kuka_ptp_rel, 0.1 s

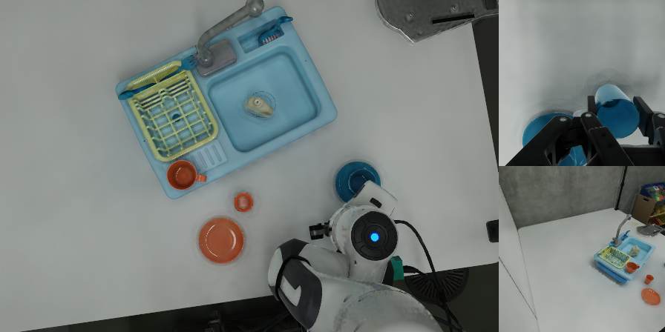R joints -26 32 -3 -143 -3 176 -23, 385 -211 55, 0 -2 -100, 1 100 -2, 42. Camera 459 -38 1154, 7 -1 -100, -17 -99 0

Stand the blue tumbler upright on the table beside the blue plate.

PTP_REL {A1 0.00, A2 0.05, A3 0.00, A4 0.05, A5 0.01, A6 0.01, A7 0.00}
GRIP(2.2)
